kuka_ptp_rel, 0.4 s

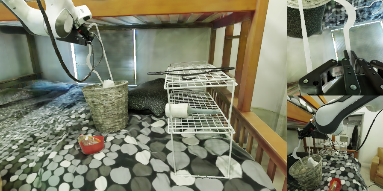R joints 11 12 32 -110 1 180 4, 595 518 507, 59 62 -53, -62 76 19, 10. Camera 222 -480 511, 57 76 -30, 80 -60 -1

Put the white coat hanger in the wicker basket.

PTP_REL {A1 -0.80, A2 10.18, A3 0.06, A4 11.01, A5 0.08, A6 -9.11, A7 -1.56}
GRIP(0.0)
